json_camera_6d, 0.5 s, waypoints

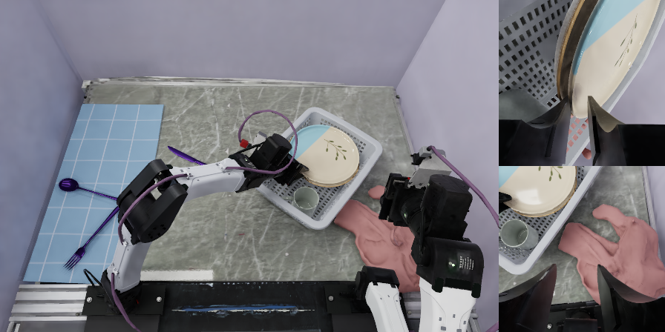R 316 73 758, 7 -40 91, 99 10 -4, 46. L 148 13 993, 55 -11 83, 49 -76 -42, 18. Camera 961, 2 -52 -86
{"right": {"position": [0.316, 0.073, 0.758], "rotation": [0.077, -0.909, -0.410, 0.994, 0.100, -0.035], "gripper": 0.046}, "left": {"position": [0.148, 0.013, 0.993], "rotation": [-0.677, -0.637, 0.368, 0.488, -0.763, -0.423], "gripper": 0.018}}

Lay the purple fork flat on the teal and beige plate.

{"right": {"position": [0.316, 0.073, 0.758], "rotation": [0.078, -0.909, -0.409, 0.994, 0.101, -0.035], "gripper": 0.046}, "left": {"position": [0.011, 0.061, 0.895], "rotation": [-0.561, -0.765, 0.317, 0.682, -0.644, -0.348], "gripper": 0.018}}
